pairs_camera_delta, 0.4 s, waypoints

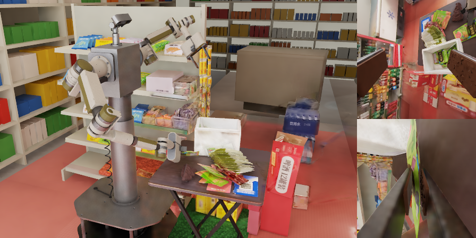R 19 194 1914, 33 29 90, -4 95 -30, 11. L 144 -344 1975, 43 84 -32, -74 53 41, 83. Camera 909, 0 -94 -34

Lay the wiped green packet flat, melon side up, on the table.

R: position x=-3 y=+12 z=+1 rotation rx=+0.0 ry=+0.3 rz=-0.1 grip=+53 | L: position x=+1 y=+2 z=-1 rotation rx=+0.0 ry=-0.1 rz=-0.1 grip=+1
